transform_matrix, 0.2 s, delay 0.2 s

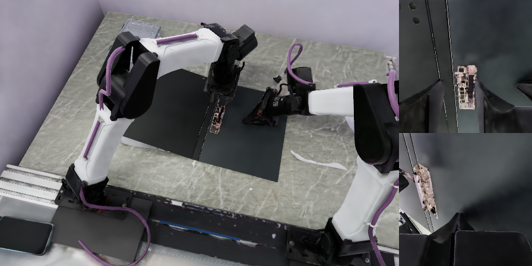R 342 -63 14, 20 70 -68, -5 -69 -72, 0. L 377 34 47, 26 -1 -97, -7 -100 -1, 39. Camera -107 -7 717, 46 10 -88, 21 -98 0
right matrix: 0.979 -0.047 0.200 0.342 -0.177 -0.690 0.702 -0.063 0.105 -0.723 -0.683 0.014; gripper: 0.000
left matrix: 0.964 -0.072 0.257 0.377 -0.072 -0.997 -0.009 0.034 0.257 -0.010 -0.966 0.047; gripper: 0.039

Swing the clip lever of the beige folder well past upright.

right matrix: 0.976 -0.068 0.206 0.344 -0.193 -0.707 0.680 -0.070 0.100 -0.704 -0.704 0.008
left matrix: 0.944 -0.062 0.323 0.393 -0.061 -0.998 -0.011 0.031 0.323 -0.009 -0.946 0.052; gripper: 0.040
